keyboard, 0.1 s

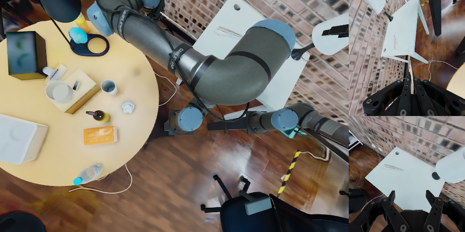R 794 457 443, 0 88 48, 100 0 1, 88. L 49 614 566, 60 76 26, -37 55 -75, 4. Camera 880, 16 98 12, 99 -16 0

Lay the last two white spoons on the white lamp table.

L> d25 f7 w9 k1 l1 x4
